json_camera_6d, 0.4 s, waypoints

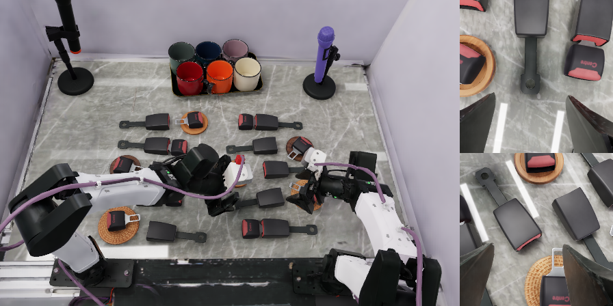R 177 91 946, -83 -12 55, 41 -80 45, 74. L 2 111 940, 74 21 64, 19 85 -49, 73. Camera 963, 6 -49 -87
{"right": {"position": [0.177, 0.091, 0.946], "rotation": [-0.386, -0.595, -0.705, 0.410, -0.796, 0.446], "gripper": 0.074}, "left": {"position": [0.002, 0.111, 0.940], "rotation": [0.646, -0.490, -0.585, 0.194, 0.847, -0.494], "gripper": 0.073}}

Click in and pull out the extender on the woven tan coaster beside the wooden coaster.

{"right": {"position": [0.229, 0.093, 0.957], "rotation": [-0.353, -0.606, -0.713, 0.390, -0.788, 0.476], "gripper": 0.074}, "left": {"position": [0.077, 0.089, 0.943], "rotation": [0.550, -0.500, -0.669, 0.225, 0.860, -0.458], "gripper": 0.074}}
